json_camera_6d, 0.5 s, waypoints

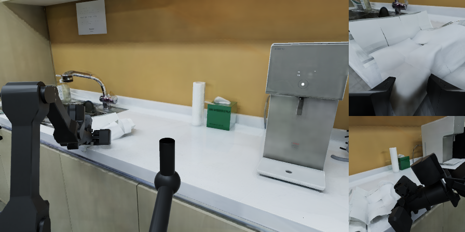R -342 96 936, -5 16 99, 100 -2 5, 36. Camera 381, 0 -96 -29
{"arm": {"position": [-0.342, 0.096, 0.936], "rotation": [-0.027, -0.987, 0.158, 0.999, -0.019, 0.050], "gripper": 0.036}}

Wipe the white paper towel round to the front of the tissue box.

{"arm": {"position": [-0.312, 0.109, 0.918], "rotation": [0.003, -0.983, 0.186, 1.000, 0.000, -0.011], "gripper": 0.036}}
